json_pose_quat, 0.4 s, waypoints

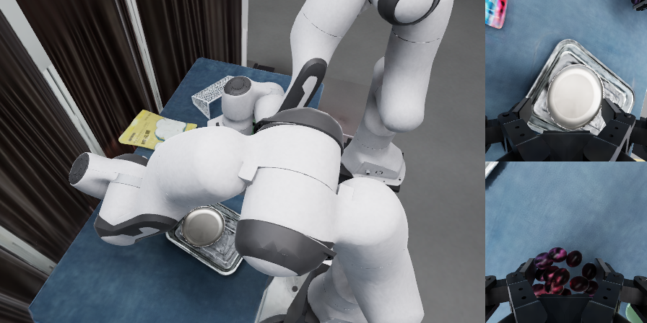R 403 -59 71, 2 0 -100, 53 -85 1, 64. L 501 198 121, -33 -31 -89, -86 -30 42, 79. Camera 170 524 965, 20 -53 -82, -94 -35 0
{"right": {"position": [0.403, -0.059, 0.071], "rotation": [0.003, 0.961, 0.277, 0.009], "gripper": 0.064}, "left": {"position": [0.501, 0.198, 0.121], "rotation": [0.227, 0.804, -0.548, -0.050], "gripper": 0.079}}

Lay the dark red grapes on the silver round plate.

{"right": {"position": [0.415, -0.071, 0.102], "rotation": [0.001, 0.997, 0.078, -0.002], "gripper": 0.024}, "left": {"position": [0.491, 0.158, 0.133], "rotation": [0.236, 0.775, -0.586, 0.017], "gripper": 0.085}}
